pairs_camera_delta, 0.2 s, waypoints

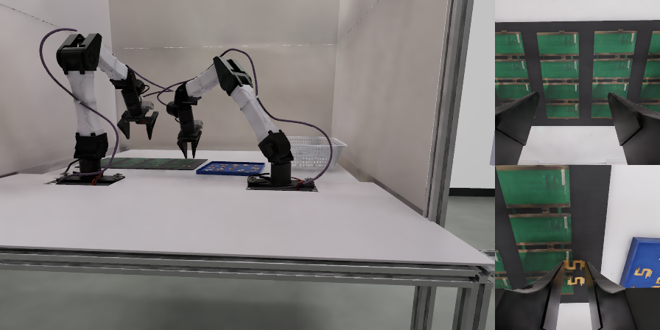R -238 -43 1226, 6 82 56, 99 1 -11, 27. L -463 -126 1262, 5 75 66, 99 2 -10, 94. Camera 226, 0 -98 -18

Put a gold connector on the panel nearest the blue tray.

R: position x=-1 y=+11 z=+3 rotation rx=-0.1 ry=-0.1 rz=+0.2 grip=-7 | L: position x=+0 y=+0 z=+0 rotation rx=+0.1 ry=+0.0 rz=+0.0 grip=+1
